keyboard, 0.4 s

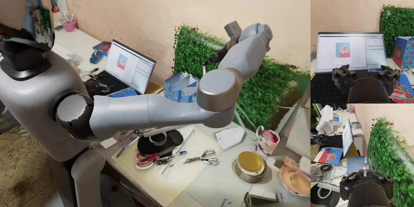R 225 619 849, -38 76 53, 81 0 58, 8. L -239 823 978, 74 27 62, 65 0 -76, 103. Camera 957, 0 72 70, 100 0 0

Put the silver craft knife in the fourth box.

R> d2 f31 s2 x8
